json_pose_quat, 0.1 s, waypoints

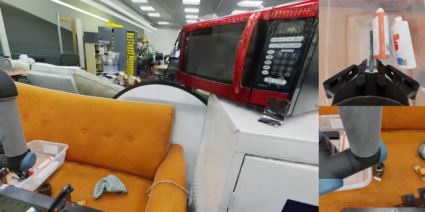R 432 318 35, 26 1 -97, 2 -100 0, 31. Camera -121 -559 788, 93 17 -34, 21 -98 8
{"arm": {"position": [0.432, 0.318, 0.035], "rotation": [0.002, -0.991, -0.012, -0.130], "gripper": 0.031}}

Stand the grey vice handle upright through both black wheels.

{"arm": {"position": [0.432, 0.318, 0.034], "rotation": [0.002, -0.992, -0.012, -0.129], "gripper": 0.000}}
